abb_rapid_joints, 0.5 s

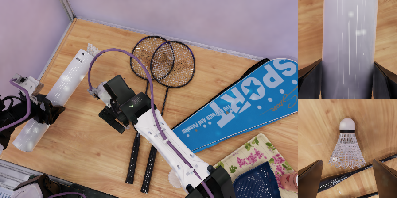R joints 54 140 128 -54 -8 -16, 315 143 70, 15 42 -90, 95 -32 0, 74. L joints 38 67 34 -14 47 36, 283 391 113, 82 -27 -51, -30 -95 2, 64. Camera 145 6 745, 36 10 -93, 28 -96 0
T_ROB_R: MoveAbsJ [53.6,139.6,128.4,-53.7,-7.6,-16.4], vmax, fine, tool0;
T_ROB_R: g_MoveTo 74.5;
T_ROB_L: MoveAbsJ [38.0,66.7,33.8,-14.4,46.7,36.3], vmax, fine, tool0;
T_ROB_L: g_MoveTo 64.2;

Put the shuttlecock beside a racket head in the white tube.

T_ROB_R: MoveAbsJ [53.8,145.1,129.3,-51.7,-7.2,-15.5], vmax, fine, tool0;
T_ROB_R: g_MoveTo 73.9;
T_ROB_L: g_MoveTo 57.5;
